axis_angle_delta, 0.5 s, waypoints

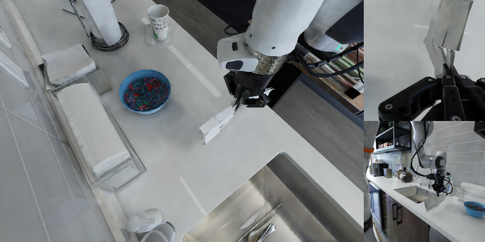R 552 76 294, -1 1 -100, -16 99 1, 2. Camera 837 218 739, -24 -37 -90, -83 55 0

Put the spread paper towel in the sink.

position: 4.3 20.3 1.5; rotation: -0.09 -0.89 -0.45 3.3; gripper: 0.0
